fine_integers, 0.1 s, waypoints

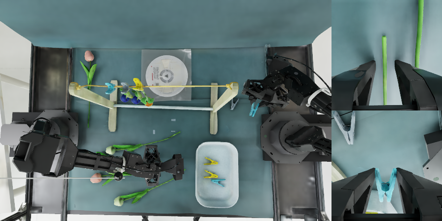R 125 -327 114, -25 8 -97, -34 -94 1, 22. L -110 62 12, 0 0 -100, -100 -5 0, 20. Camera 7 -20 975, 10 4 -99, 1 -100 -3
12520,-32722,11364,-30353,5343,4077,2188,-10964,6185,1242,-22713,21703,61,1989

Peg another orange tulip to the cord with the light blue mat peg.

12464,-32757,11359,-30286,5372,4085,1862,-10968,6585,842,-22656,21608,246,2100
